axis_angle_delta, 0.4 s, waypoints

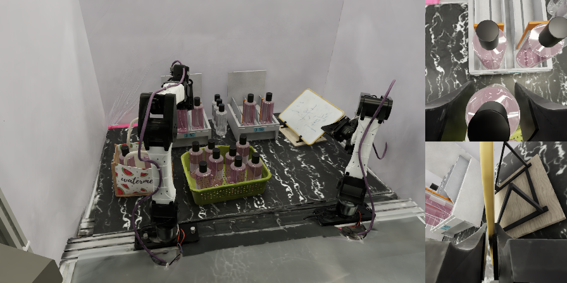R 418 -430 104, 98 17 -3, 10 -68 -73, 6. L 465 220 233, 85 0 -52, 0 -100 0, 50. Camera -653 264 776, 83 -14 -54, -16 -99 0

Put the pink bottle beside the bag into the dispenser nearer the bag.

right position: 0.2 -1.1 -0.6; rotation: 1.00 0.04 -0.02 7.2; gripper: 0.0
left gripper: 0.8
